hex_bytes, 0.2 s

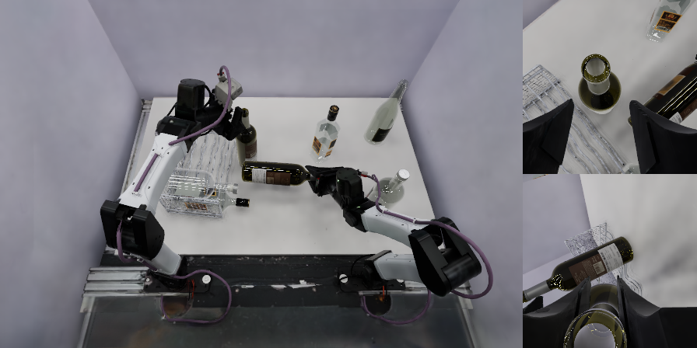R 168 841 488, -31 42 85, 0 89 -45, 27. L -75 680 570, 65 46 60, 68 -1 -73, 62. Camera 961, 0 87 49, 100 0 0

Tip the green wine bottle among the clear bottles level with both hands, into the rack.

7F67F78038057F37FFFFF80080080080080080042E
